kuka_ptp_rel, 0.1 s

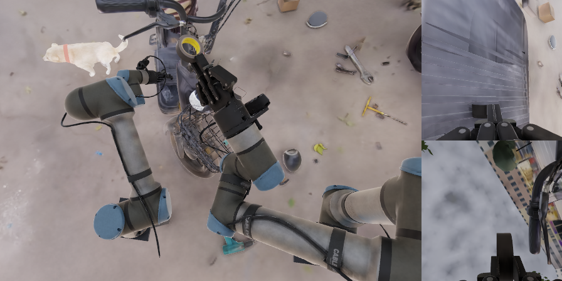R joints -12 -95 -115 57 55 95, 389 77 1077, 73 59 35, 1 50 -87, 18. L joints -65 -157 -83 -11 46 -8, 813 401 345, 53 -53 -67, 21 -68 70, 0. Camera 89 -11 1489, 29 9 -95, 12 -99 -6

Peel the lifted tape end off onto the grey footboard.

R: GRIP(0.2)
L: PTP_REL {A1 0.00, A2 -0.22, A3 0.04, A4 0.17, A5 0.00, A6 0.00}
L: GRIP(0.0)
